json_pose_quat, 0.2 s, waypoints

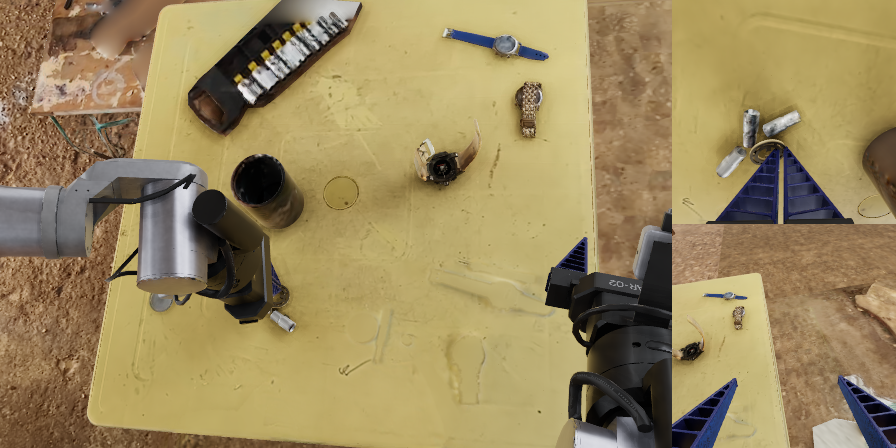R 440 -203 166, 80 16 -57, 18 -98 -2, 103. L 283 200 12, 1 0 -100, 87 50 0, 7. Camera 209 -135 857, 20 32 -93, 40 -89 -22
{"right": {"position": [0.440, -0.203, 0.166], "rotation": [0.050, -0.884, -0.075, -0.459], "gripper": 0.103}, "left": {"position": [0.283, 0.200, 0.012], "rotation": [0.002, 0.500, 0.866, 0.001], "gripper": 0.007}}

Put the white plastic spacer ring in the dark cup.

{"left": {"position": [0.283, 0.200, 0.019], "gripper": 0.000}}
